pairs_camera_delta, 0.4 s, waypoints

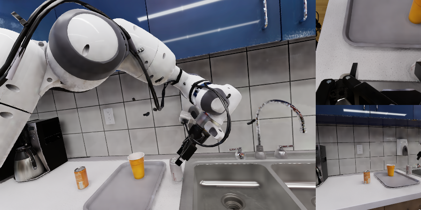R 80 220 627, -57 79 20, 19 -12 98, 87. Camera 469, -14 -98 -11

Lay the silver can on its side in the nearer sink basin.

position x=+65 y=+27 z=+87 rotation rx=+12.1 ry=+26.5 rz=+17.9
